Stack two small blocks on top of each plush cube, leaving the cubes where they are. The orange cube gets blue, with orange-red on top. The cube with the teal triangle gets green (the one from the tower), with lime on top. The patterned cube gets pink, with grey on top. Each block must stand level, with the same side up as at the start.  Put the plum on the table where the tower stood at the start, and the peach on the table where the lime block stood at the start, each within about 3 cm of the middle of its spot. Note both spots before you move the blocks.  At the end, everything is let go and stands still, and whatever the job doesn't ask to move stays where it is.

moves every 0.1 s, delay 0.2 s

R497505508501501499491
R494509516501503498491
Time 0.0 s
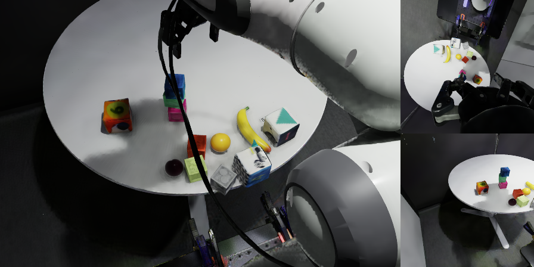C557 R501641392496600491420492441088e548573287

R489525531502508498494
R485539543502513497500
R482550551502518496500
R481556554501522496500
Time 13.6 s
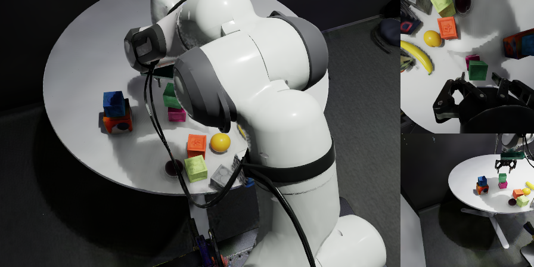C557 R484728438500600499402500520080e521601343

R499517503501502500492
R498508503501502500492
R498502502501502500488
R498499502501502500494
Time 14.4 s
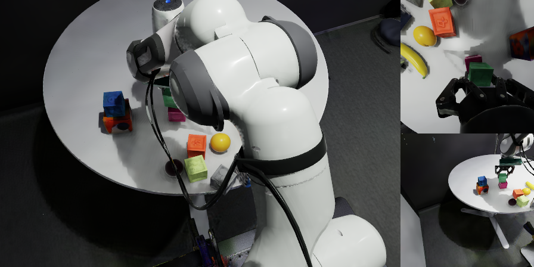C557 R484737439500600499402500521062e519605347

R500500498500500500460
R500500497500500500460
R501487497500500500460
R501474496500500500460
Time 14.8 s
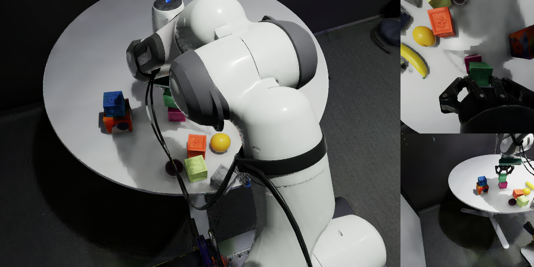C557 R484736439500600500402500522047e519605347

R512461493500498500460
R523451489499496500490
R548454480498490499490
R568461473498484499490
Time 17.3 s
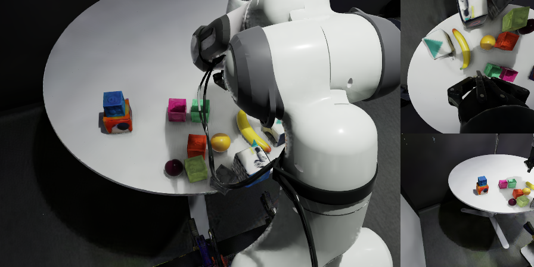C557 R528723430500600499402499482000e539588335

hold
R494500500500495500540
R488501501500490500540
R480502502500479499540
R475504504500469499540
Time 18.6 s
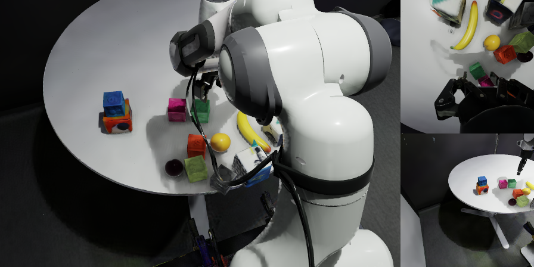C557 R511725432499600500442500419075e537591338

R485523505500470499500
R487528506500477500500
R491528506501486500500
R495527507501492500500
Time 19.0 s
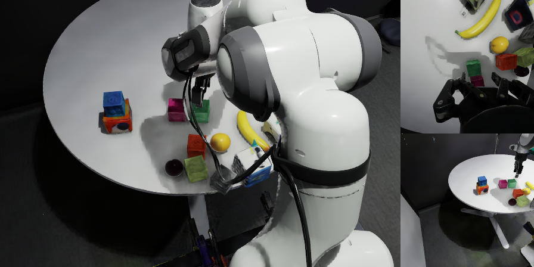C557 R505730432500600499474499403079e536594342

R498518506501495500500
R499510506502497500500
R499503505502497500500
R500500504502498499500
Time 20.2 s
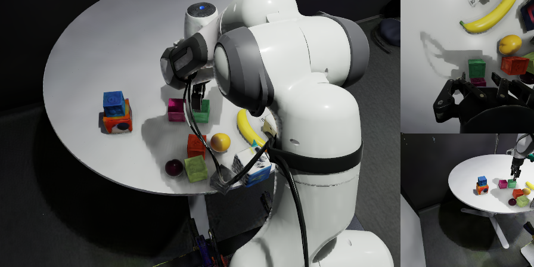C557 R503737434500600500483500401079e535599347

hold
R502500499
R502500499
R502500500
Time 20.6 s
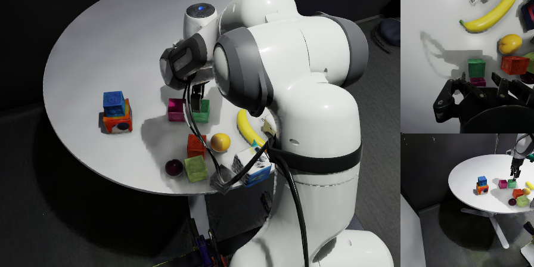C557 R503738434500600500484500401079e535599347

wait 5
R500503502500498500500
R499507505500496500500
R499514506500496500500
R499521506500496500500
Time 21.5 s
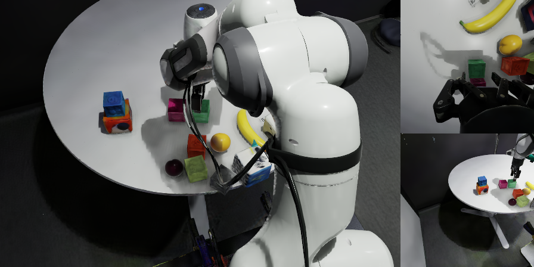C557 R503738434500600500484500401079e535599347

R499527507500497501500
R499531507
R499529508
R499525508
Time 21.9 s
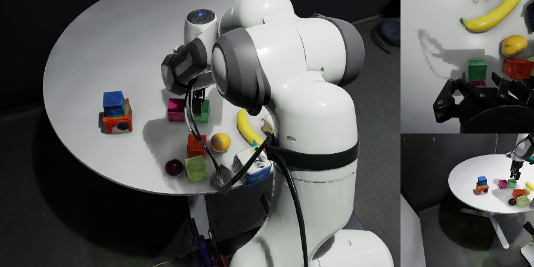C557 R504743433500600500486500401079e535601349

R498516508500498500494
R498509508500499500494
R498504508500499500489
R498502507500499500494
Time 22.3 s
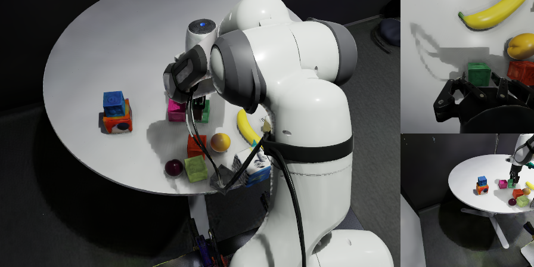C557 R504749433500600500487500401075e534605352

R499502507500499500489
R499502506500499500494
R499502505500499500460
R500502502499499500460
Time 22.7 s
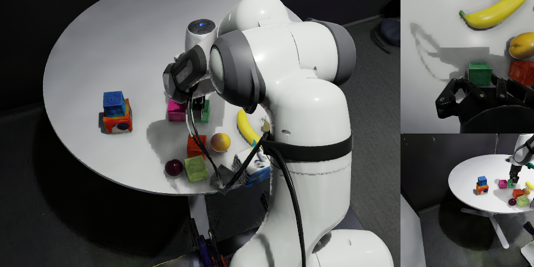C557 R504749434500600500487500401064e534606352

R500502501499500500460
R501501499499500500460
R501489499500500500460
R501477498500500500460
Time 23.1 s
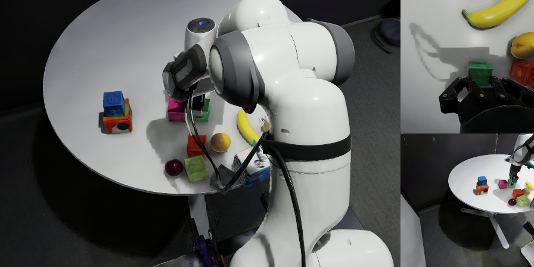C557 R503750435500600500488500401047e534606353

R507464496500502500460
R514453492499504500490
R530447485499511500490
R545446478498517500490
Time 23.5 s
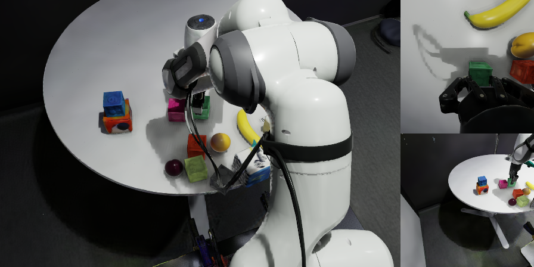C557 R504746437500600501488501401047e534605351

R557454470498525501490
R562461464498530502490
R562468462498533502490
R560472461499534502490
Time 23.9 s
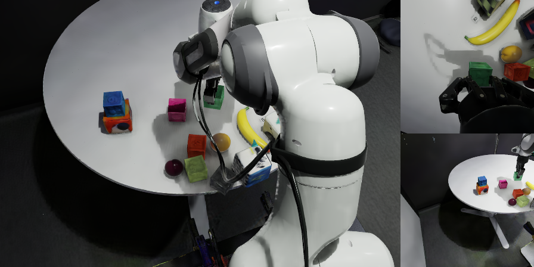C557 R516734437502600501474502403047e538597345

R557474462499535502490
R555474463499535502490
R556474464500534502490
R557475464500533503490
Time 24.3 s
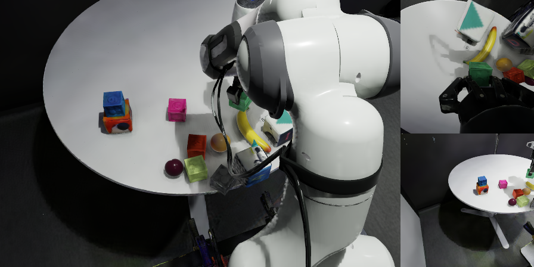C557 R536728431502600500445502416047e543590338

R555479464500529503490
R552484465500525503490
R539497469500519503490
R528508473500513503490
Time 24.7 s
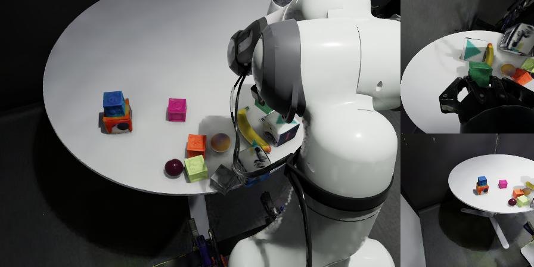C557 R555723425503600500424502435047e548586332

R512515480500509503490
R501518486501506502490
R496513491501504502490
R495508493501504502490
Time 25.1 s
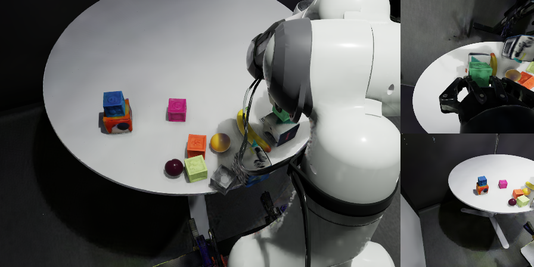C557 R566725420502600499417501444047e550585330

R495503494501504502490
R494500495501504503490
R494499495501504503490
R494499495501504502490
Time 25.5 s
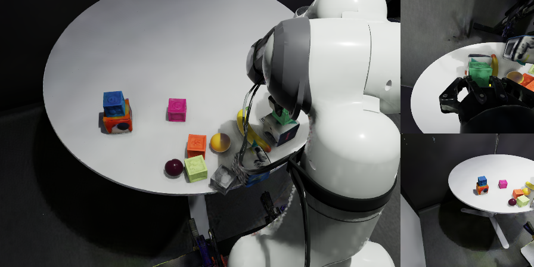C557 R566728419502600499417501444047e550586332

R495499495501503502490
R496499495
R497498496
R499496497
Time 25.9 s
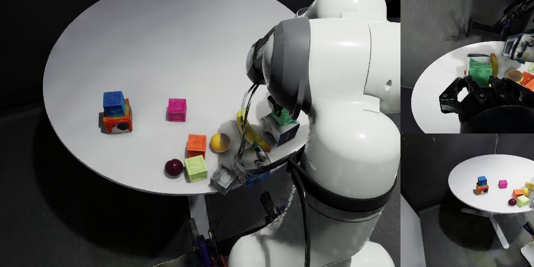C557 R565728419501600499416500446047e550586332

R500496498
R501496499
R500498499
hold
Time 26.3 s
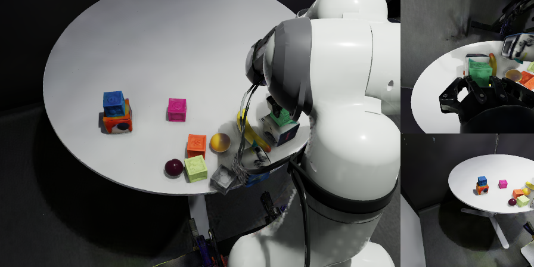C557 R565728418500600500415500447047e551586331

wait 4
R500505501
R499509501
R499509501500499500514
R500509502500499500509
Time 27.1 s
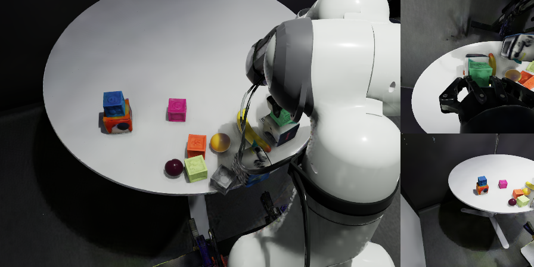C557 R564728418500600500415500447047e551585330

R501508503500500500533
R501507504500500500528
R501496504500500500521
R501485504500500500512
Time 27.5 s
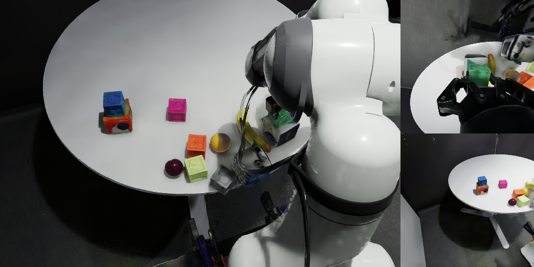C557 R564728417500600499415499447063e551585330

R494472506
R487461506500501500500
R469463508499504500500
R453470509499507499500
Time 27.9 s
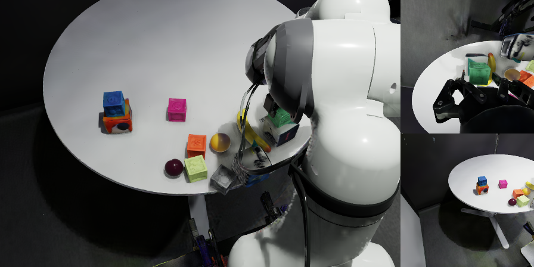C557 R564725418500600500415500447080e550584329

R436486511498511499500
R426500513498514498500
R424510515498517498500
R426516518497519498500
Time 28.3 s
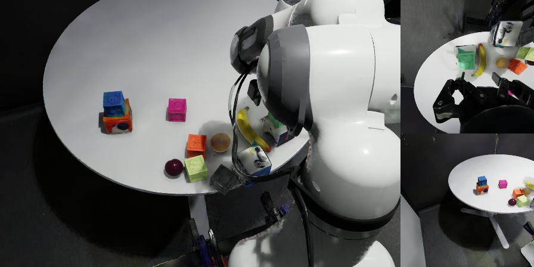C557 R549717421498600502411499455080e547582325

R428520521498520497500
R430522524498520497500
R429523525498520497500
R428524527498520497500
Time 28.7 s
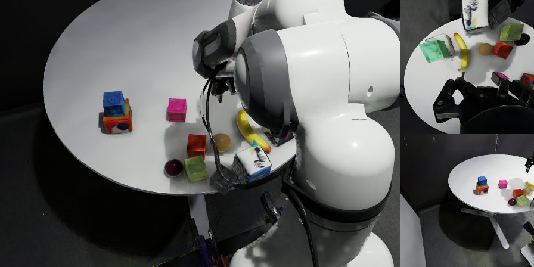C557 R525720424498600501404498473080e540584329

R428526527499518497500
R429528526498516497500
R440533523498512497500
R450536521498509496500
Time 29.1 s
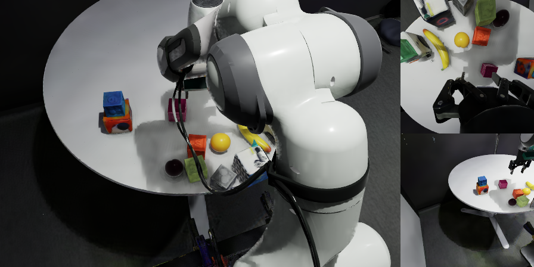C557 R501725429497600501400497493080e532590336

R469535517498505496500
R484532514498503496500
R495523512499501496500
R501514510499500496500
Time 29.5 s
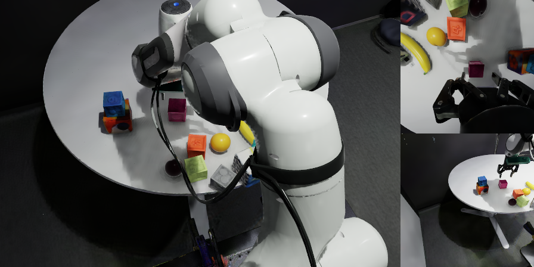C557 R486733432497600500400497503080e524598342

R502507509500499497500
R502504507500499497500
R503504506500499497500
R503505505500499497500
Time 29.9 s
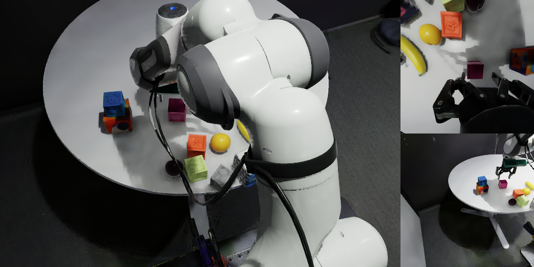C557 R484736433497600500400497504080e522601345

R504505504500499497500
R503504503499500497500
R501503501
hold
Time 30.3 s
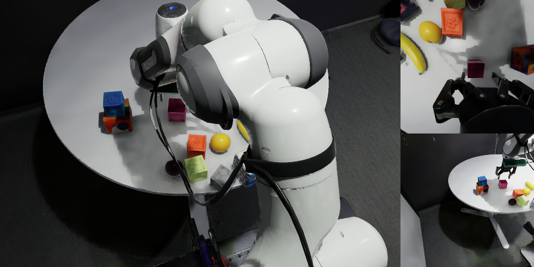C557 R485737434499600500400499503080e522602345

hold
hold
R501499499
R502499499
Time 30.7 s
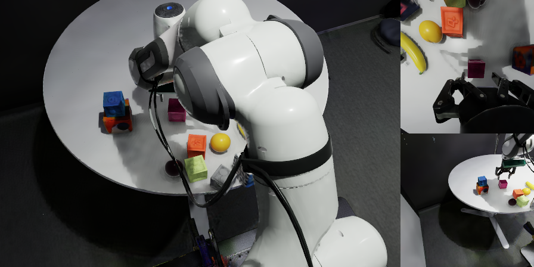C557 R485738435500600499400500503080e521603346

hold
hold
hold
hold
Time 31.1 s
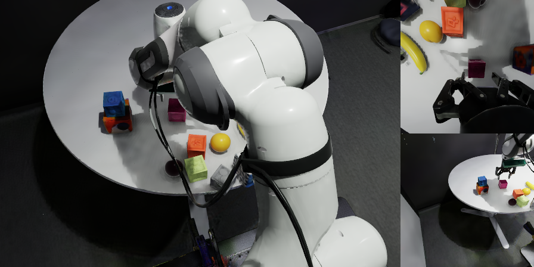C557 R485738435500600499400500504080e521603346

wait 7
R500508500
R499516501
R499526501
R498534502
R497535505
R496533507
R495524508502499501493
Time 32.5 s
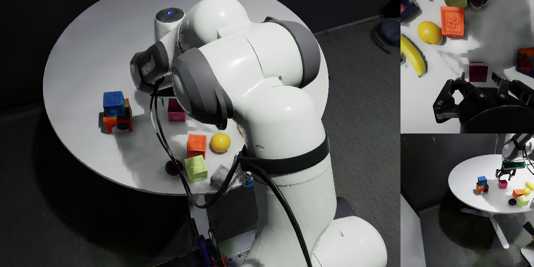C557 R486743433501600498400501504080e520605347

R494515510503499501493
R494508510503499502488
R494505510502499502494
R494504509502499501489
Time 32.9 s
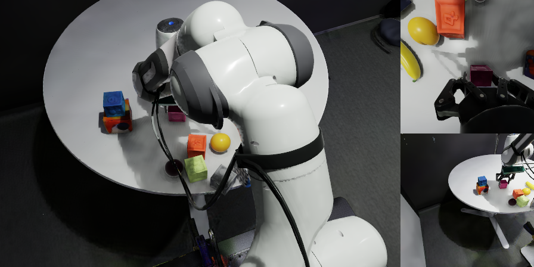C557 R486749433502600498400502504072e519608349

R495505508502499501494
R495505506502499501460
R497505504501499501460
R498504502500499501460
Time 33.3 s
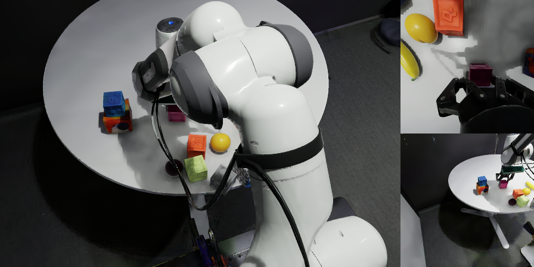C557 R486749434501600499400501504060e519609350

R499502501500499501460
R499491500500499501460
R499479499500499501460
R505464494500498501460
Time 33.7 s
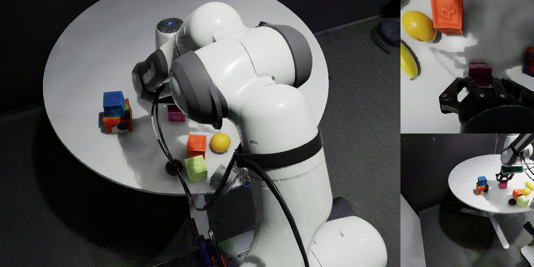C557 R485749434501600500400501503047e519609350

R512452487
R527446471499495500490
R541445456498492499490
R556451441497488499490
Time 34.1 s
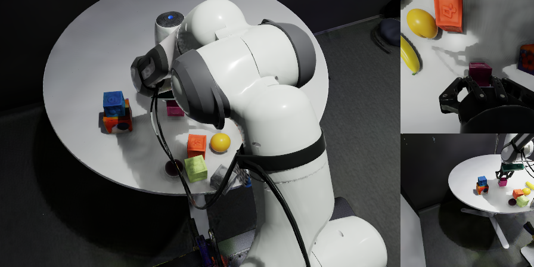C557 R485743436500600502400500502047e521606348

R564457431497486499490
R568462426498484499490
R567465425499482500490
R565466426500481500490
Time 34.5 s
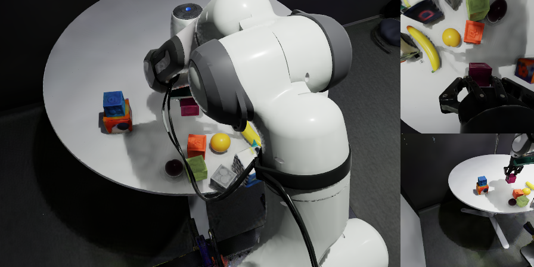C557 R498732426500600500400500490047e528593338

R564467426500481500490
R563468427501482500490
R563468428501483500490
R560475432502486501490
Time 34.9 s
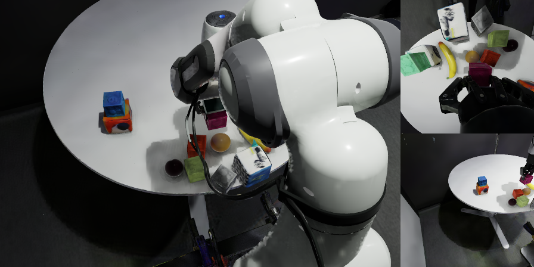C557 R517725410501600498404500472047e537583324

R557482435502488501490
R545496445502491501490
R534508455502494500490
R521515468502496500490
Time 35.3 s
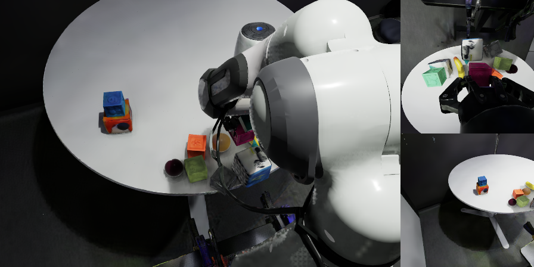C557 R534720394501600498409500459047e544576309

R512518478
R507517486
R505517491
R505512494
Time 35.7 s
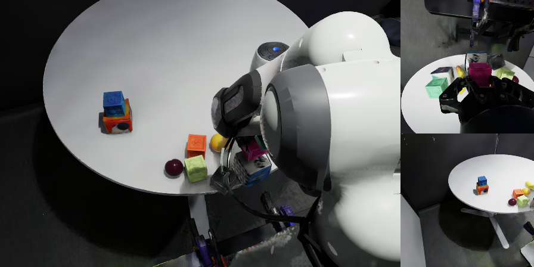C557 R540724386501600499411500455047e546575306

R504508495
R504503495
R503500495
R503499496
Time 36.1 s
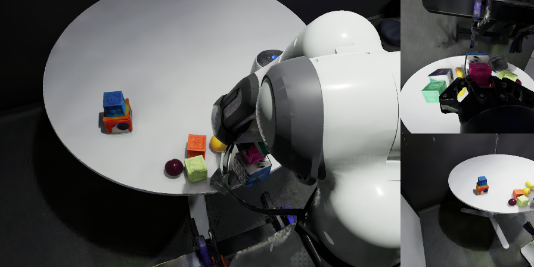C557 R540728386501600500411501455047e545576309

R503499496
R503499496
R502499495
R500498496
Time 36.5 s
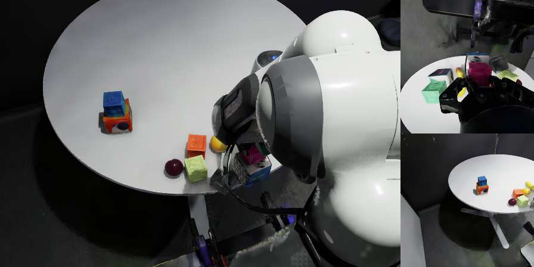C557 R541728386501600500411501455047e545576309

R499497497
R498497498
R498497499
R499497499
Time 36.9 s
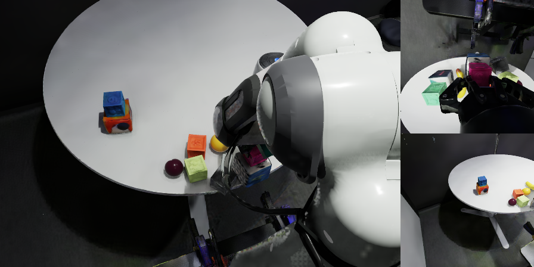C557 R542728385501600500411501455047e546576309

R499498500
hold
hold
hold
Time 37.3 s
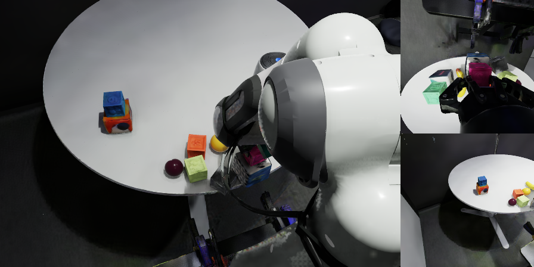C557 R541727385500600500411501455047e546576308

hold
R499505499
R500509499
R500509499499500500514
R500509501500500500509
R500508502500500500533
R500507503500500500527
